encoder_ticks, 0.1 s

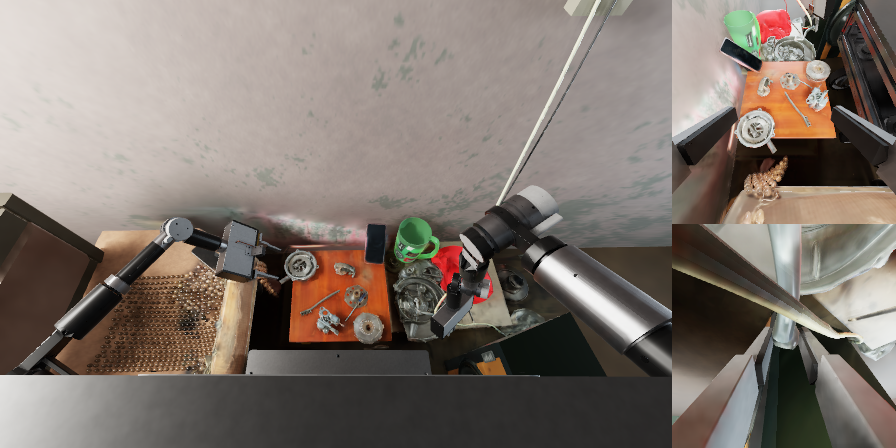R joints 159 -109 -121 71 48 23 -64, 352 -381 39, -24 -22 -95, 65 -76 1, 20. L joints -94 -73 120 -93 -58 67 69, 499 190 268, 2 -71 -70, -100 -1 -1, 82. Torso joints 322. Base. Camera 146 0 1069, 52 1 -85, 0 -100 -1
3855,811,670,2861,2597,2312,1317,20,974,1220,3418,989,1383,2810,2831,82,322,0,0,2048

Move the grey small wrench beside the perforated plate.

3898,777,687,2908,2552,2289,1298,14,974,1220,3418,989,1383,2810,2831,82,322,0,0,2044
